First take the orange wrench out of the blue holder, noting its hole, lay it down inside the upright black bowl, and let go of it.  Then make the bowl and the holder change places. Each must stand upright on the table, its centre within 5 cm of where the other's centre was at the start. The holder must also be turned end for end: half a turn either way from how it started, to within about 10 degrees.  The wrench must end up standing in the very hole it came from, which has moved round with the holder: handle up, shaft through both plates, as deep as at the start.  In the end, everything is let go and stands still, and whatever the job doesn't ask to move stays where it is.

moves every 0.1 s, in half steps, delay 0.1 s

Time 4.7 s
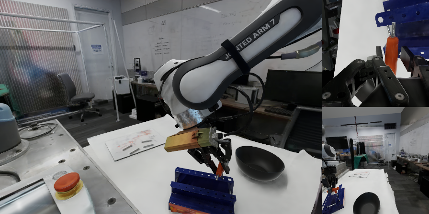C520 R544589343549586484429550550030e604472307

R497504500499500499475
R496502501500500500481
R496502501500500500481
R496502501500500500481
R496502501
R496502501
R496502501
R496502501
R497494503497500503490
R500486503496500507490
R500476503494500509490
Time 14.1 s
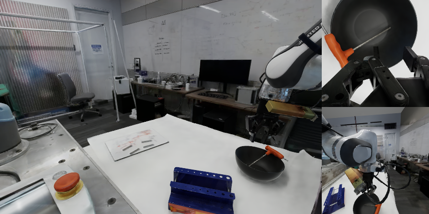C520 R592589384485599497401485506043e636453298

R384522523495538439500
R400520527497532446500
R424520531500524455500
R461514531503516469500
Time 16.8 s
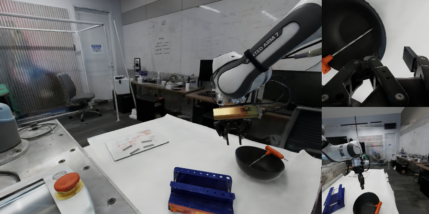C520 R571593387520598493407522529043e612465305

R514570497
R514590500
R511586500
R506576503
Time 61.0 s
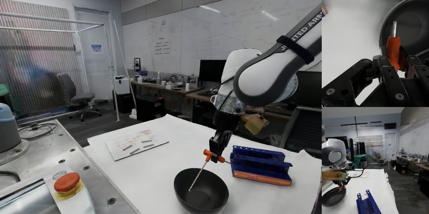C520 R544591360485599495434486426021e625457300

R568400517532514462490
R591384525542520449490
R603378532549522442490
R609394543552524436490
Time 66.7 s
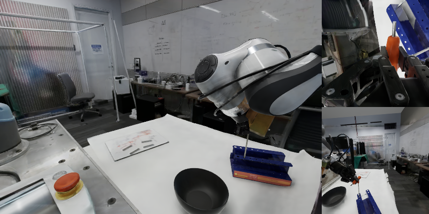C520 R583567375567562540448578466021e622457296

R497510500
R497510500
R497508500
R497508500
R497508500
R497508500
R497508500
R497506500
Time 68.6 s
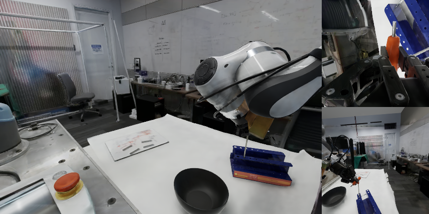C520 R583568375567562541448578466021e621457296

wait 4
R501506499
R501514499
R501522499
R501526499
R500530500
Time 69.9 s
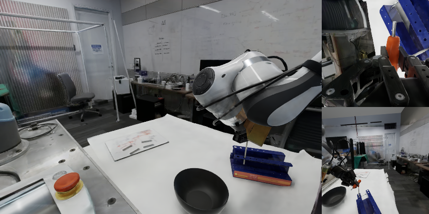C520 R583574375568562540449579466021e619459298

R499522501
R499520501
R499520501
R499522501
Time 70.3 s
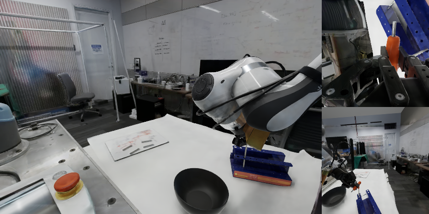C520 R583577375568561540449579466021e617460300

R499522501
R499520501
R499514501
R499508501
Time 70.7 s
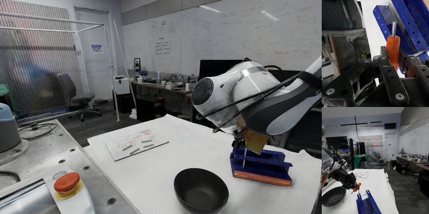C520 R583580374568561540449579466021e616461300

R499504501
hold
hold
hold
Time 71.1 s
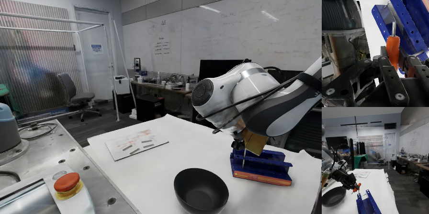C520 R582580374568562540448579466021e616461301

hold
hold
R504500501
hold
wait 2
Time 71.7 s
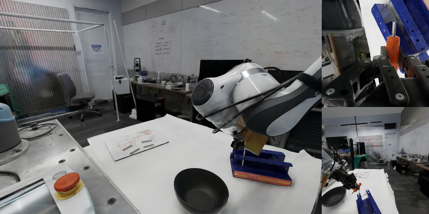C520 R582580375567562540448578466021e616461301

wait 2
R501514496
R500526494
R500536494
R499540496
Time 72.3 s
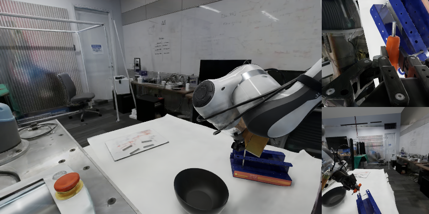C520 R583582375567562540448578466021e616461301

R497530497
R497518500
R497506500
R496502501
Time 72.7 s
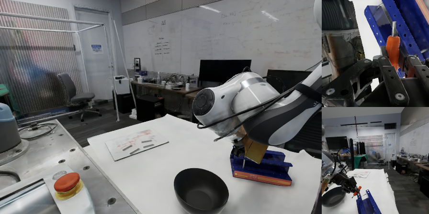C520 R583586374567562541448578466021e614463302

R494502500500502500529
R494500500500502500529
R493498499500502500529
R492496497500502500521
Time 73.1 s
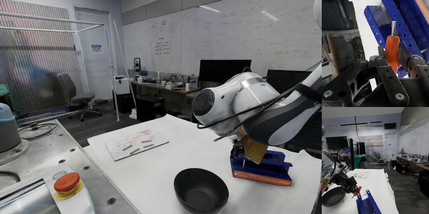C520 R583586374567562541448578466034e614463302

R479484490500502500512
R470474482
R453448471
R445428459
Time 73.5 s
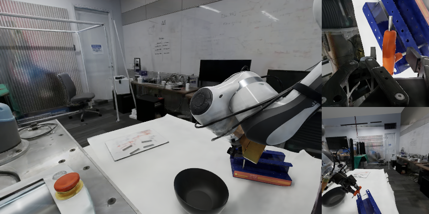C520 R580585374566562542448578467050e613463302

R449406455
R459392456494504497500
R477400466493502499500
R491416472492502497500
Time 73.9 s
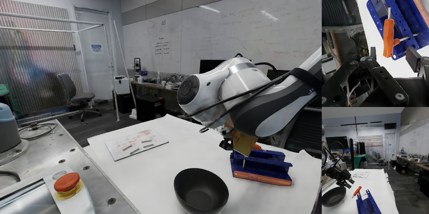C520 R571575370566561543448579469050e613462299

R503444477492502497500
R508466480492504497500
R508480480492504497500
R508486480492504497500
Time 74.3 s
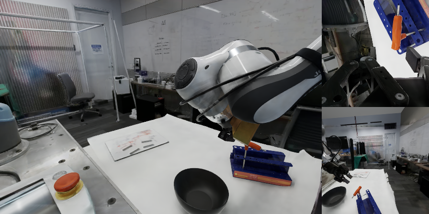C520 R570568370566561544448579469050e615460296

R508486480492504497500
R508486480492504497500
R506486483493502499500
R504488490
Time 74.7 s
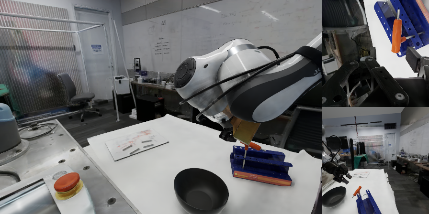C520 R570567368567561541448579468050e615460296

R504492496
R503498500
R504502501
R504504501
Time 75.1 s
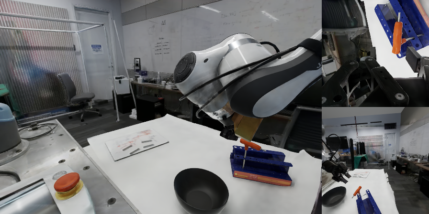C520 R570565367567562540448579466050e616459296

R503504500
R501504499
R501504499
R501504499
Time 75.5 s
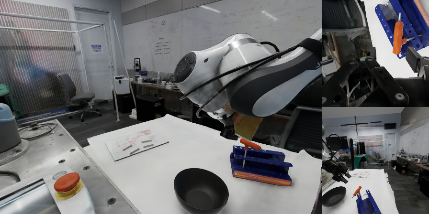C520 R571565367568562540448578466050e616459296

hold
hold
hold
hold
hold
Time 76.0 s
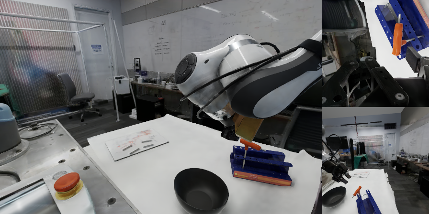C520 R571566367568562540448579466050e616459296

hold
hold
hold
hold
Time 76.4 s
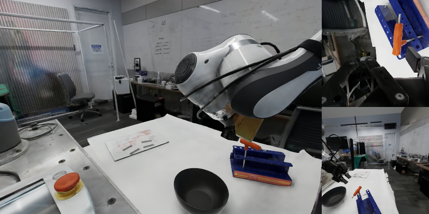C520 R571566367568562540448579466050e616459296

hold
hold
hold
hold
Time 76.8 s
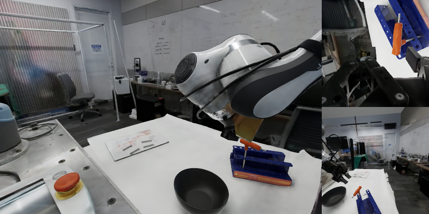C520 R571566367567562540448578466050e616459296

done
